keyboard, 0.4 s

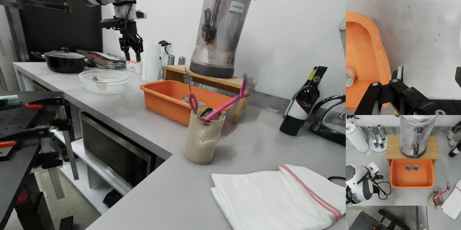R -178 103 781, 18 98 10, -78 7 62, 75. Camera 299, 6 42 91, 99 -14 0

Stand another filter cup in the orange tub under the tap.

> a37 f6 w28 i1 q8 x1
